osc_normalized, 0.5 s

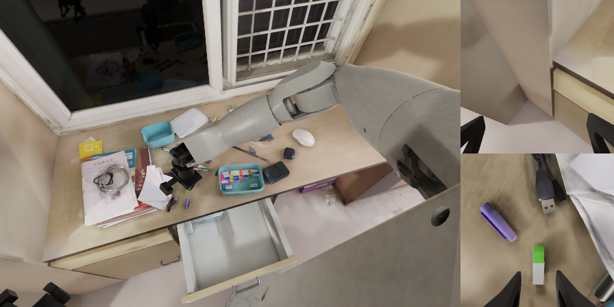R 529 -243 42, 2 13 -99, 98 -19 0, 31. L 607 271 154, 80 5 -60, -3 -99 -12, 89. Base. Head -57 58. Camera 183 -18 866, 29 -45 -84, -84 -55 0

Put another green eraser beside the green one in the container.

[-0.002, -0.001, -0.079, 0.010, 0.010, 0.011, 0.31, 0.000, 0.000, 0.000, 0.000, 0.000, 0.000, -0.98, 0.000, 0.000, 0.000, 0.000, 0.000]
